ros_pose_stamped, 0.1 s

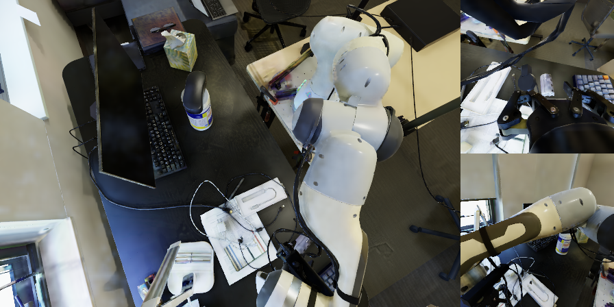R 394 473 120, -69 -13 -71, -20 98 2, 76. Camera 562 235 873, -16 -24 -96, -87 49 2
pose: {position: {x: 0.3945, y: 0.4735, z: 0.1199}, orientation: {x: 0.096, y: -0.921, z: 0.031, w: 0.377}}
gripper: {position: 0.0761}

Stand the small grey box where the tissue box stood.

pose: {position: {x: 0.3946, y: 0.4742, z: 0.1005}, orientation: {x: 0.108, y: -0.919, z: 0.046, w: 0.377}}
gripper: {position: 0.0762}
